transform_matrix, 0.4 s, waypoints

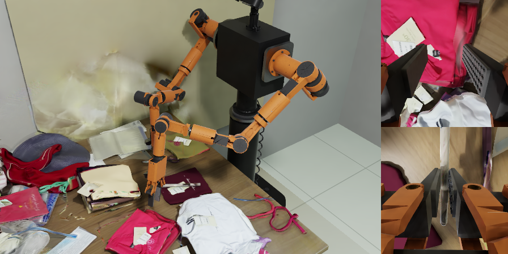R 466 -86 62, 0 0 -100, -52 -86 0, 9. L 648 206 125, 21 12 -97, -85 -46 -24, 41. Camera 1211 1300 1321, -46 -68 -56, -83 56 0
right matrix: 0.857 -0.515 -0.001 0.466 -0.515 -0.857 0.003 -0.086 -0.002 -0.002 -1.000 0.062; gripper: 0.009
left matrix: 0.474 -0.854 0.215 0.648 -0.881 -0.459 0.116 0.206 -0.001 -0.244 -0.970 0.125; gripper: 0.041

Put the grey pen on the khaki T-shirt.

right matrix: 0.850 -0.527 0.006 0.339 -0.527 -0.849 0.024 -0.148 -0.007 -0.024 -1.000 0.060; gripper: 0.000
left matrix: 0.474 -0.854 0.215 0.648 -0.881 -0.459 0.116 0.206 0.000 -0.245 -0.970 0.125; gripper: 0.042
